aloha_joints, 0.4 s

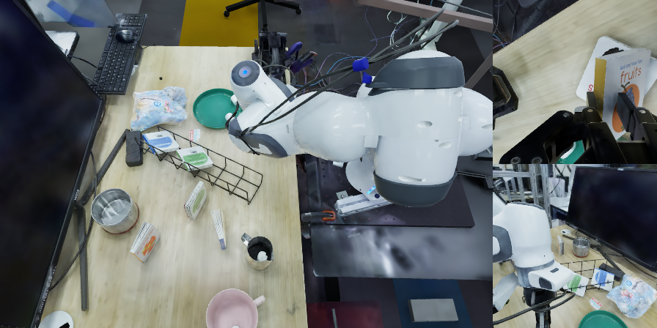R joints 77 47 -78 -155 51 147 -22, 340 -178 94, -15 -35 -93, 41 83 -38, 27. Camera 367 506 972, 2 -50 -87, -100 -3 0
[1.345, 0.817, -1.353, -2.700, 0.889, 2.560, -0.386, 0.31]

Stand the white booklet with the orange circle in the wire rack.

[1.262, 0.675, -1.346, -2.721, 0.929, 2.613, -0.506, 0.31]
